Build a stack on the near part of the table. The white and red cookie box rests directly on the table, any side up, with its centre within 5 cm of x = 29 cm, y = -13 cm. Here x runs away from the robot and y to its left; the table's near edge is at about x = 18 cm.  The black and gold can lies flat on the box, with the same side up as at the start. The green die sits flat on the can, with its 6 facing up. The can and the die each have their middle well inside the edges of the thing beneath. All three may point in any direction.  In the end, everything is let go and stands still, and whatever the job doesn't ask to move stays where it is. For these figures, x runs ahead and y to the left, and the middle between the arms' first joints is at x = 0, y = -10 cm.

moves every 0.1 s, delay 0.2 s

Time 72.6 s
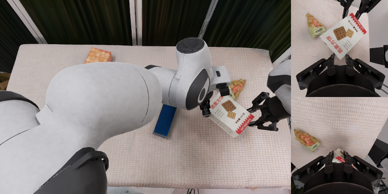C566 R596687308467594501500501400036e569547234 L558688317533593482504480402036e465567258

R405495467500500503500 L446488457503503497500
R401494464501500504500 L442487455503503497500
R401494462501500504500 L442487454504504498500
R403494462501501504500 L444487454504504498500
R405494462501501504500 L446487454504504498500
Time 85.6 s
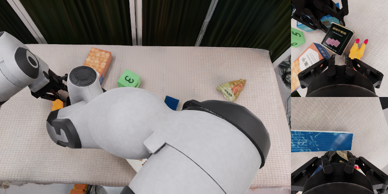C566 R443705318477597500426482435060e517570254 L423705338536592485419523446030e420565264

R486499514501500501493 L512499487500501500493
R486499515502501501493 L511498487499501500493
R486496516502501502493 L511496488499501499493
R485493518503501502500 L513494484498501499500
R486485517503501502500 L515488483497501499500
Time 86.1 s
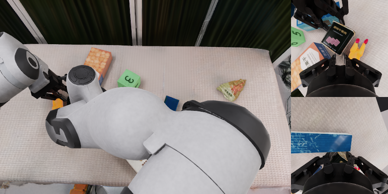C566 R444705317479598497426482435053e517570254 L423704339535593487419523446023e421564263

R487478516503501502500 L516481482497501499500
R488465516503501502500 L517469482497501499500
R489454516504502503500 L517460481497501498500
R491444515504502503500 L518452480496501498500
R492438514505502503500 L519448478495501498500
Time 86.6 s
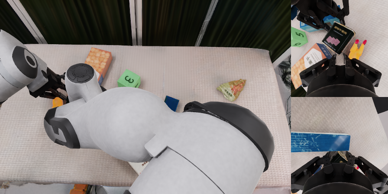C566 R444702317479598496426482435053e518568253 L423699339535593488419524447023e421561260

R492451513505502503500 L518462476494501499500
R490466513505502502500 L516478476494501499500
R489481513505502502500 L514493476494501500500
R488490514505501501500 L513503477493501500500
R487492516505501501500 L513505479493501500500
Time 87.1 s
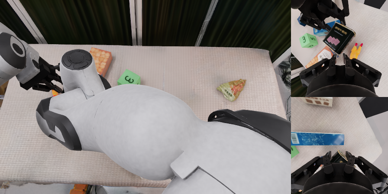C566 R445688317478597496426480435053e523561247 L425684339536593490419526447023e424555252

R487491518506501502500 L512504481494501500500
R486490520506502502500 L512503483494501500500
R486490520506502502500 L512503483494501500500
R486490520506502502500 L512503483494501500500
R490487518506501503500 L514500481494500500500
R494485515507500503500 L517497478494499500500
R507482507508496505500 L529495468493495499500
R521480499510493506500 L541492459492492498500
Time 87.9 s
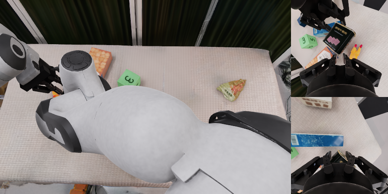C566 R445688315479598495426480435053e524560246 L425684338536593489419525447023e424554250

R535480491511489509500 L554491449492488497500
R543480485512487512500 L563493442493485496500
R547481482512485513500 L567495437493483496500
R548481481513483514500 L568497436494482496500
R545480480513483514500 L568499436494481497500
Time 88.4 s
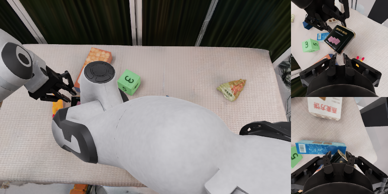C566 R458688308474596496436480426053e531554241 L436683327540591489427524436023e427550244

R543479480513482513500 L567499437494481497500
R540478480513482513500 L567499439495481497500
R537477479512482513500 L566499441495482497500
R535476478510481512500 L566499441496482497500
R533475477507480512500 L565498442496482497500
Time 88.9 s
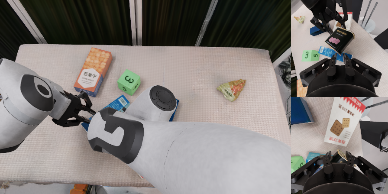C566 R482690295460592498456479413053e543547231 L456683308548587495447525419023e434545228

R530475477505480510500 L564499444497482499500
R527475477504480509500 L564498446497483500500
R516484482503483507500 L555506456498487501500
R507493487502485506500 L547513465498490500500
R494498496502490505500 L535517478498495499500
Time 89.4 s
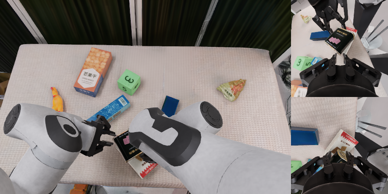C566 R504690283455589493478481404053e550544221 L475684289551586506471524407023e440543212

R485502503501493504500 L527519489
R480502508501496504500 L523518497498503498500
R478504511501497504500 L521519501498504498500
R478507511500498504500 L522519503498504498500
R478508513500498503500 L522518505498504498500
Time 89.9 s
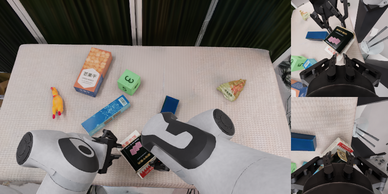C566 R509693277454588490487483402053e551543220 L479689281549587511480524405023e442543209

R478506514500498503500 L523514506498504498500
R478503515501498502500 L523509508499504498500
R479501515 L524505508499504498500
R479501515 L524503508499504497500
R479501515 L524503508499503497500
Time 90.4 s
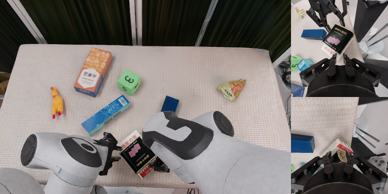C566 R509695277453588490488482402053e551544223 L479693279548587510479523405023e443543216

R479501515 L524503508499503497500
R479501514 L524503508499503497500
R479501514 L524503508499504497500
R488499513500499502510 L514502509499504497510
R498498512500499502510 L505501511499504497510
R508487510500499502517 L495489512499503497517
R519476507500499502508 L481478514500503499508
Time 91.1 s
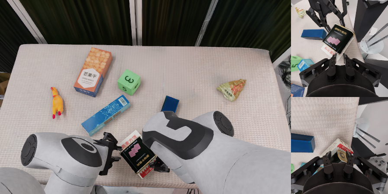C566 R508695277453588490488483402058e551544222 L479693279549587510479523405028e443543215

R533462508500499501505 L478469530498504498511
R543450508 L480461544497505497505
R552451509501501500495 L486470563495507496512
R557457508 L491482579493508495508
R559467508502501498494 L494497589490509495515
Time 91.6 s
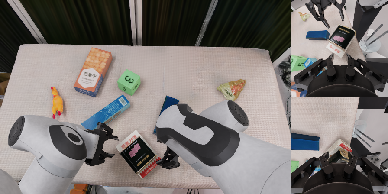C566 R516687280451586488491481402069e555543215 L475686286552585504474520406045e440543214

R560474508 L496513595488510495508
R559478509500501497494 L496524599486511495514
R559479510 L495530600485512495507
R559478513499500498495 L494531601486512495514
R560477516 L492529601486512495508
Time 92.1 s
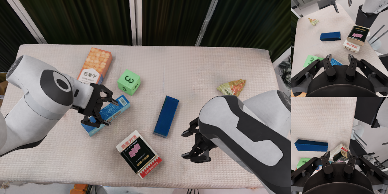C566 R536675283450586490490483402061e560543200 L474679314558581491465515408064e436547234

R559478516500499498495 L491526598488511496513
R558479515500499497500 L490525594488510497506
R551483512499498497500 L489523581490509498509
R545487510498498497500 L489523569491508499500
R532493507498498497500 L488521548494506501500
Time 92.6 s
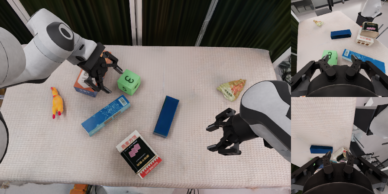C566 R555667287449586492488484402054e560543198 L476682346563572471453506412081e431565265

R523499505498498497500 L488519530496504503500
R517503502497497496500 L488516517498502505500
R514504501497497496500 L489512509498502505500
R514504501497497496500 L489510506498501505500
R514504502497497497500 L489510506498501506500
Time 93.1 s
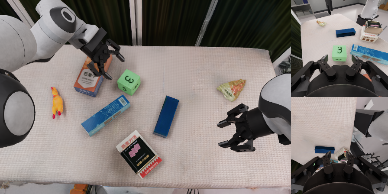C566 R561664288449586493488485402054e561543198 L476685359564568465449503414084e429581278

R512504502497498497500 L491510506499501504500
R509503503497499498500 L494508505
R505503502 L497506504
R501501501 L498503502
hold
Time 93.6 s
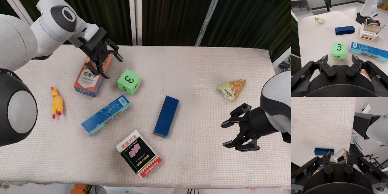C566 R564665288451587490489483402054e561543200 L474687360561570463448500415084e429583279

R498499499 L500498499
R499498499 L500497499
R499498499 L500497498
R499498499 L500498498
R499498499 L500498498
R499498499 L500498498
R499498499 L500498498
R499498499 L500498498
R499498499 L500498498
R499498499 L500498498
R499498499 L500498498
R499498499 L500499498
L500499498
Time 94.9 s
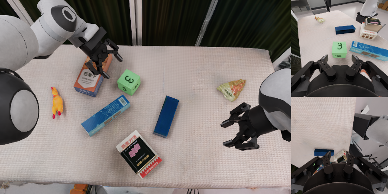C566 R564665289452587489490482402054e561543203 L473688361561570463448500415084e429584280

L500500498
R499501498 L500500498
R499501498 L501500498
R500502498
hold
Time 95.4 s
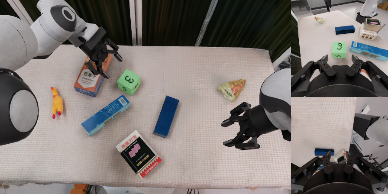C566 R564664289452587489490482402054e561543202 L473688360561570463448500415084e429584280

hold
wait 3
L505505500500501500500
L511510499
L515516496
L518521494
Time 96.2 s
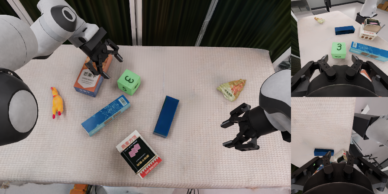C566 R564665288452587489490482402054e561543202 L474688360561570462448500415084e429583280

L519526494
L521529493
L521530494
L521530494
L519528496
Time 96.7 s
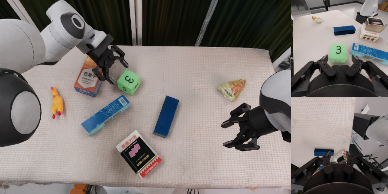C566 R564665288452587489490482402054e561543202 L480693355560570461447499415084e431583280

L517525498
L514521501
L511517503
L509513505
L507511507502499498500
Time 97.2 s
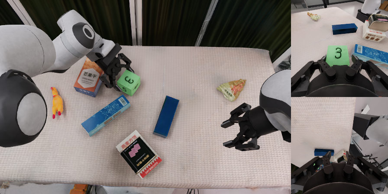C566 R564665288452587489489482402054e561543202 L485700351558571460446497416084e433584280

L507510507502499498460
L506510508502499498460
L506510508502499498460
L505509508502499498460
L505509507502499498460
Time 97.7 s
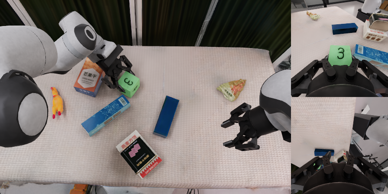C566 R564665288452587489489482402054e561543202 L486700351558571460446497416062e433584280

L504509508502499498460
L504506507502499498460
L503502507
L502491506
L502479506
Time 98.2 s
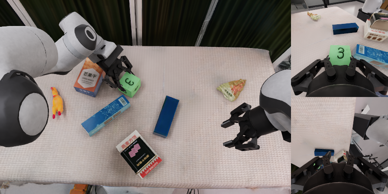C566 R564665288452587489489482402054e561543202 L486701351559571461446499416057e433584280

L502463505
L501449504
L500453502
L500463498
L499477495
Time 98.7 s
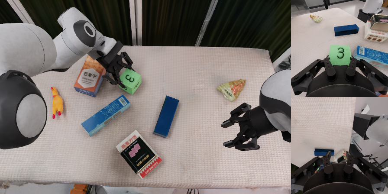C566 R564665288452587489489482402054e561543202 L487695354559572463446501416057e434582279

L499487493496499500490
L499491492496499500490
L499491492496499500490
L499491494497499500490
L498492496
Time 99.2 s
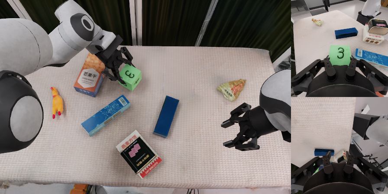C566 R564665288452587489489482402054e561543202 L487690354559571463446502416057e434579277

L498493498
L498495499
L499498499
hold
hold
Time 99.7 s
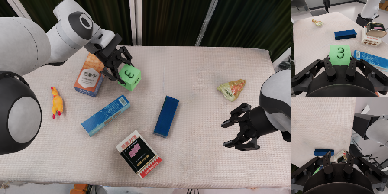C566 R564665288452587489489482402054e561543202 L487687353560571462446500416057e434578277

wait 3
L500501502
L500501502
L501501502
L501501502
L501501502
L501501502
L501501502
L501501502
L501501502
L502492496502500503490
L503483489504500506490
L504467478507500512490
L505453465510500517490
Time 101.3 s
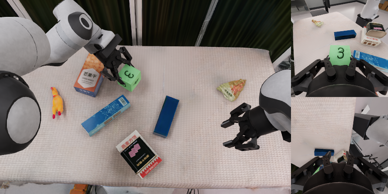C566 R564665288452587489490482402054e561543202 L487687352559571462447500416057e434576275

L504447453512500523490
L501448444513501526490
L497461440514501528490
L494474440514501528490
L493488441515501528490
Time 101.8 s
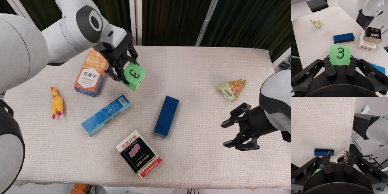C566 R564665288452587489490482402054e561543202 L492671344547584472447501415057e439561259

L493497444515500527490
L494501446515500527490
L495501448515501526490
L497499450515501525490
L497497452516501524490
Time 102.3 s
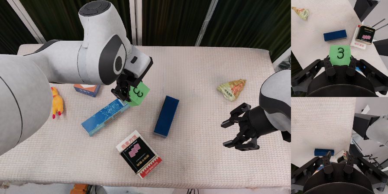C566 R564665288452587489490482402054e561543202 L493667325517598488447499415057e443548236

L498496453516501524490
L498495454517501524490
L498495455517502524490
L498494456517502524490
L497494456516502524490
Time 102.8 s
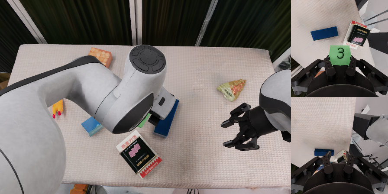C566 R564665288452587489490482402054e561543202 L495668307488599505447498415057e444544221

L497493458516501524490
L497492460517501525490
L497491461517502525490
L499495463518502524490
L500500464518502524490
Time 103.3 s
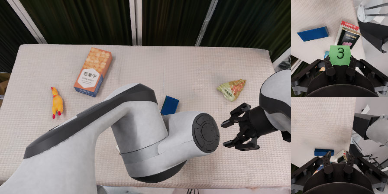C566 R564665288452587489490482402054e561543202 L497668288460589522448497415057e447543213

L501515476514502518490
L502531488509502512490
L502535501504501507490
L500533508502500504490
L501526510501500503490
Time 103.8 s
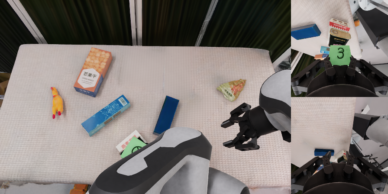C566 R564665288452587489490482402054e561543202 L497671274443573537446500416057e451544214

L504519512502501502490
L505511512503501501490
L506506512503502501490
L505503512503502501490
L505502512503502501490
